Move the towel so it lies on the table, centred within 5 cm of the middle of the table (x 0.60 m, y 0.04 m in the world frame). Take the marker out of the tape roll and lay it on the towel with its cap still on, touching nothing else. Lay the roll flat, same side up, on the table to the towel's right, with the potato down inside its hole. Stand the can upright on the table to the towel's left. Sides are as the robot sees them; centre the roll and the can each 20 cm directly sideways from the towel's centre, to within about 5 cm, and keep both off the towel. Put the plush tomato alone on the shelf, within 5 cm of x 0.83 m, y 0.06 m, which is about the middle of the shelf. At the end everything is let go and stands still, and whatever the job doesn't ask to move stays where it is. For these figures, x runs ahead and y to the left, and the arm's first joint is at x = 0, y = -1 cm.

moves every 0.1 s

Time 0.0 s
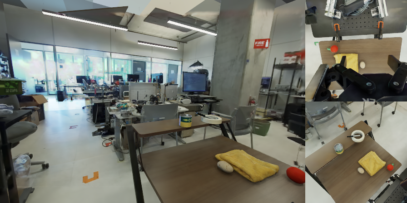C511 R611489322500600495409498459089e659400217

R494510509500500500469
R487520518500499500469
R482528526501499500471
R479535529500499500481
R477538530500498500491
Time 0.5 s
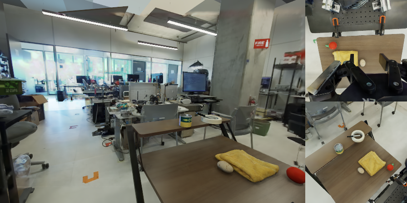C511 R608497328500600497409498458058e655398225

R476537530
R475536531
R475535532
R475534532500499500500
R475535532
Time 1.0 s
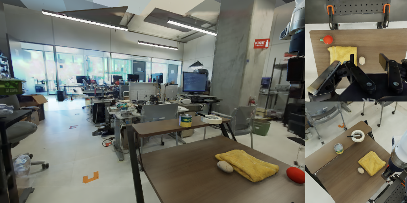C511 R601511338500600497410499457058e648396241

R474535532
R475535532500499500500
R475536533
R475537533
R476537533501499499500
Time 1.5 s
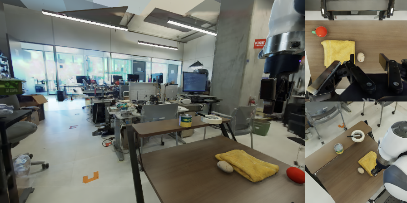C511 R594525347499600497411498455058e641398258

R476539533
R477539532
R478539532
R479540532501499499500
R479541531
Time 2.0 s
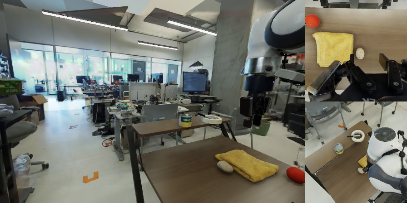C511 R587539356499600497411498454058e633404273

R480542531
R481543529502499499500
R482544528
R482544527
R485545524502499499500
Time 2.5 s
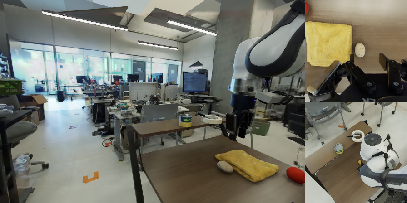C511 R582555363499600498412498452058e627413287

R487543521
R490539518
R492533516
R494522514
R495517512
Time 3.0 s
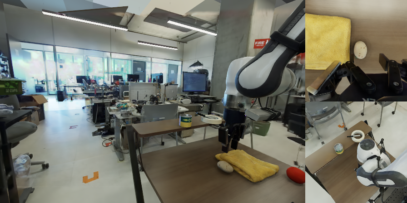C511 R579568367499600498413498451058e622422296

R497513510
R498512508503500498500
R499511507503500498500
R499510507
R499510507
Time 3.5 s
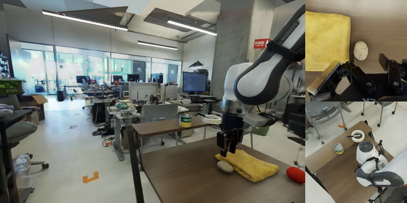C511 R578573367499600498413498451058e621425298

R499509507
R499509507
R499506507
R499503507
R500501507
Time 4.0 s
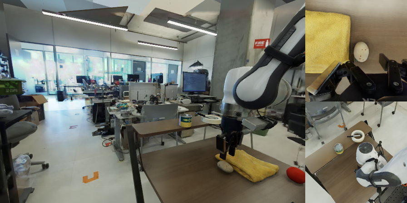C511 R578576367499600499413498451058e620426299

R500499507
R500499505
R499500503
hold
hold
